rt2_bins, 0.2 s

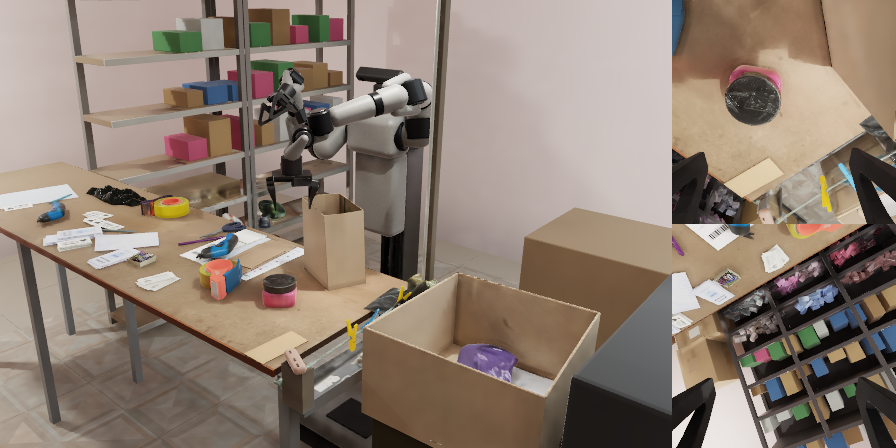R 278 -239 420, 78 2 -63, 27 89 38, 90. L 504 107 261, 1 0 -100, -79 61 -1, 89. Camera 1629 1280 800, -70 -63 -34, -67 74 0

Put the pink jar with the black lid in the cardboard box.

0 128 128 128 128 128 128 1 139 125 108 129 128 119 1
